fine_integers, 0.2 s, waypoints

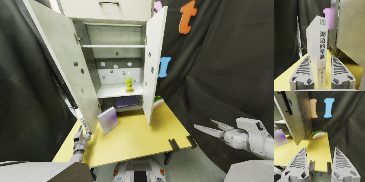R 194 -400 343, 84 22 -49, 25 -97 1, 119. L 357 500 111, 95 31 -7, 31 -95 2, 93. Base. Camera -115 24 765, 86 0 -51, 0 -100 0
19406,-40010,34274,-25874,-3386,-15149,11889,35731,50010,11098,-21343,-3593,-19863,9294,0,0,0

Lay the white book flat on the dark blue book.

19410,-39999,34275,-25889,-3382,-15158,11891,36143,50212,11112,-21353,-3598,-19856,9436,-3,1,1
